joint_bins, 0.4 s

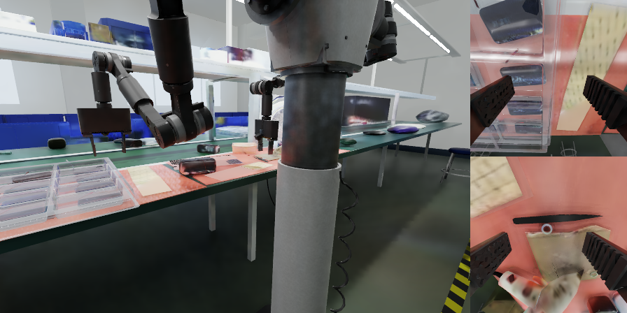R joints -13 77 -16 -97 74 73 13, 342 -177 47, 1 1 -100, 97 -25 0, 80. L joints -114 -107 86 -107 21 128 11, 473 439 97, 0 0 -100, 0 -100 0, 80. Camera -361 573 237, 76 -61 -21, -63 -78 0

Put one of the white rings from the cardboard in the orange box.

129 128 127 128 129 127 128 250 128 128 128 128 128 128 128 255
